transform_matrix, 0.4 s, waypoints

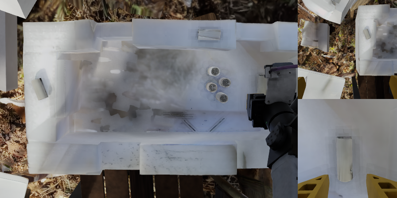R 364 -342 40, 30 -1 -95, 4 -100 3, 38. L 275 200 389, 48 2 -88, 1 -100 -1, 93. Camera 442 -113 869, -10 3 -99, 0 -100 -3
right matrix: 0.954 0.036 0.297 0.364 0.042 -0.999 -0.014 -0.342 0.296 0.026 -0.955 0.040; gripper: 0.038
left matrix: 0.877 0.012 0.480 0.275 0.003 -1.000 0.018 0.200 0.480 -0.014 -0.877 0.389; gripper: 0.093

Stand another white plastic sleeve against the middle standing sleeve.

right matrix: 0.939 0.050 0.341 0.374 0.044 -0.999 0.027 -0.339 0.342 -0.010 -0.940 0.042
left matrix: 0.877 0.012 0.480 0.275 0.003 -1.000 0.018 0.201 0.480 -0.014 -0.877 0.389
